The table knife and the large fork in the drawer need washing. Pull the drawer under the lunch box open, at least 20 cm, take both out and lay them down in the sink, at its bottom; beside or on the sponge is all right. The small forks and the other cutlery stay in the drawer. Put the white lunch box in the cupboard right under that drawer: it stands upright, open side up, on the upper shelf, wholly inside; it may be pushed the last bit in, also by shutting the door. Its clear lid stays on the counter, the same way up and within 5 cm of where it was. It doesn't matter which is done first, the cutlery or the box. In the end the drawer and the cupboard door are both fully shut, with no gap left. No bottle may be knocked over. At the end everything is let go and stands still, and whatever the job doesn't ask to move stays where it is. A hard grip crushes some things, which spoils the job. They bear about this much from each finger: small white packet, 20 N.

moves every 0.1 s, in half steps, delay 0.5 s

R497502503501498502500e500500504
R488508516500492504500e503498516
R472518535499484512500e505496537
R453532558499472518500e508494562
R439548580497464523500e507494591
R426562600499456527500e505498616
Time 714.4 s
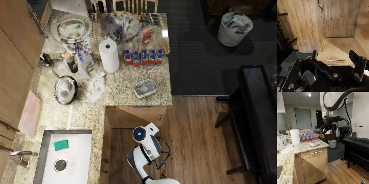C563 R515835335519597517402518508084e553752216

R419580619501452528500e497504637
R418598635505448526500e488514654
R422616644510446522500e473528665
R431636651515446515500e457544670
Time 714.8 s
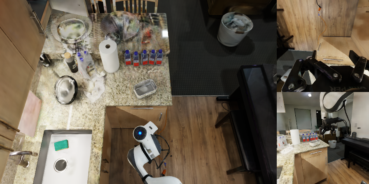C563 R511838341512597519401512499084e553751222

R444652656521446508500e442560670
R462666657528446499500e427578666
R480674653534446487500e413594654
R499676647540446476500e400608640
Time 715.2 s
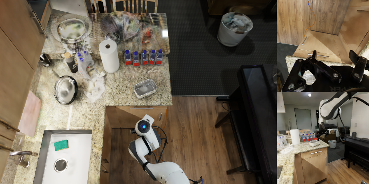C563 R500851358494597523403500474084e552753240

R513668639546444464500e392620622
R526654628548442455500e388630602
R533634619551442447500e387634581
R537608608553442442500e390638562
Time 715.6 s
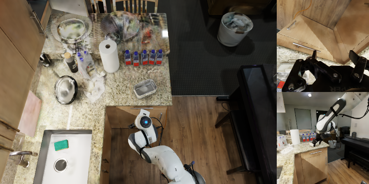C563 R495874378485593532413503450084e544761262

R532582597555442436500e395636544
R527558584552442435500e404630530
R516536571550446436500e413622517
R509518560547450442500e427608508
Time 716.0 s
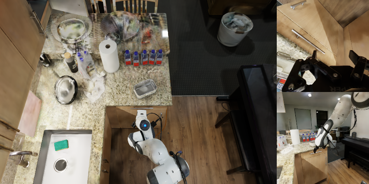C563 R499899395491587549433531432084e530777278

R500504550539456450500e442592502
R496498539532464458500e456574500
R493494529522474471500e471552500
R494492520513484481500e485530500
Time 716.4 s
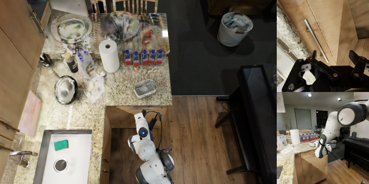C563 R504910406499574568467563430084e517794284

R498490514509492490500
R499488512506494493500
R502488510505498496500
R503490507505498496500
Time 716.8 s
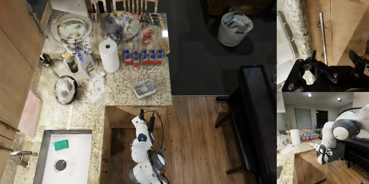C563 R504912410500562578494578438084e509805284

R502494505
hold
hold
hold
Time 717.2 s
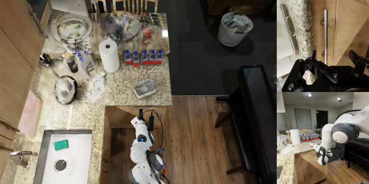C563 R503912412499560580499580440084e508808284

hold
hold
hold
hold
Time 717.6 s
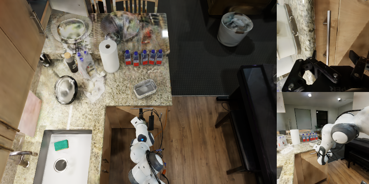C563 R503911412500559581500581441084e508808284

R501504508500500500460
R501510517503500501460
R504518533503500501460
R505526546504500500460
R504522540503500501464
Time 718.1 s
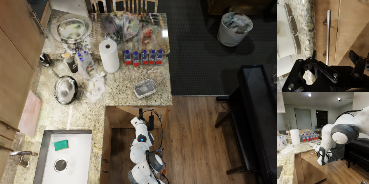C563 R503911413500559581501581441084e508809284

R505526541501502502474
R502526539501502502483
R502524539499502503492
R500522530
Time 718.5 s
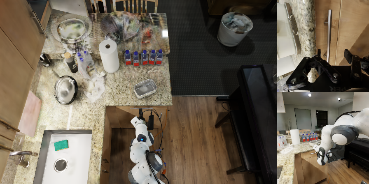C563 R503912415500558582501582442054e508811285

R501520528
R502520523
R502520523495504504500
R503522523495504504500
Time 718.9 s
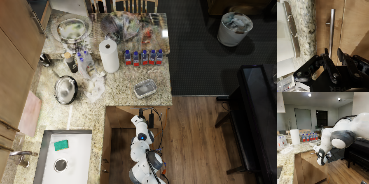C563 R504914420499556583502583444027e509816287

R503522523495504504500
R503522521495504504500
R503518516495504504500
R503514512495504504500
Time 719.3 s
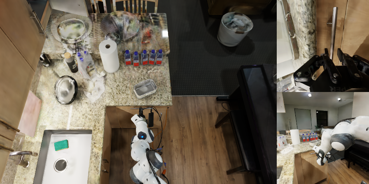C563 R503916423499555583503583445027e509820289

R503512507495504504500
R502510505495504504500
R502508504495504504500
R501506502
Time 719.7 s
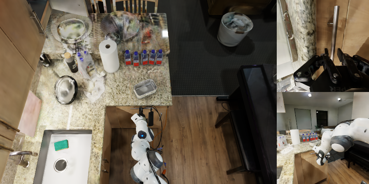C563 R504917425499555583503583445027e510822290

R500506500
R499504498
R499504498
hold
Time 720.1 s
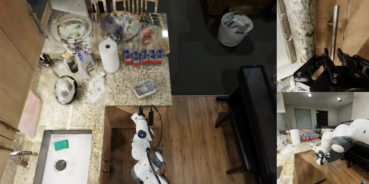C563 R504918426500556583501583444027e511823290

hold
R497500499500498500473
R497500499500498500473
R497498499500498500475
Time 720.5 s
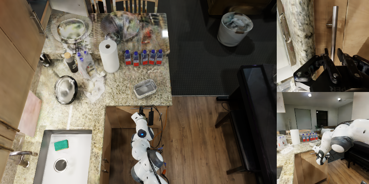C563 R504919426500557582500582443027e511823291

R499498498500498500485
R498502496499500498488
R498502496499500498488
R498500496499500498488
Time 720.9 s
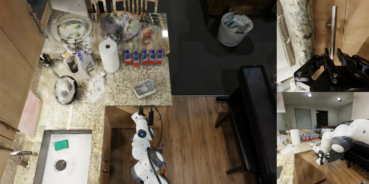C563 R504919426500557582500582443015e511823291

R498500496
R498500496
R498500496
R498502496
R498502496
R498500496
R499502483497500499490
R499502468493500499490
R498502437487500499490
R498502407478500499490
R500502402478500499490
R500502377471500500490
R499502360467500499490
R501502349462500499490
